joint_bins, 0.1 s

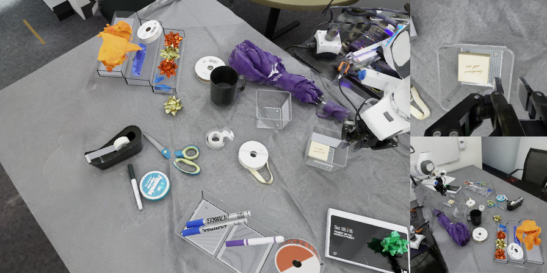R joints -34 10 40 -153 -41 159 12, 405 59 96, 5 -12 -99, -49 86 -13, 25. Camera 902 52 777, -31 -34 -89, -74 67 0

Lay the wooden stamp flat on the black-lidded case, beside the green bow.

129 130 126 129 124 129 129 70
